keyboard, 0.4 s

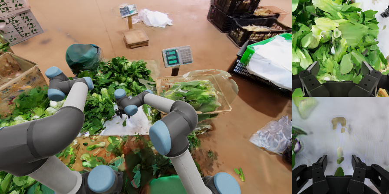R -180 953 590, 0 100 -1, 100 0 -6, 50. L -476 759 620, 14 98 13, 65 0 -76, 85. Camera 987, -1 77 64, 100 1 0

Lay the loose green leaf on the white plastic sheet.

R> r22 s1 z4
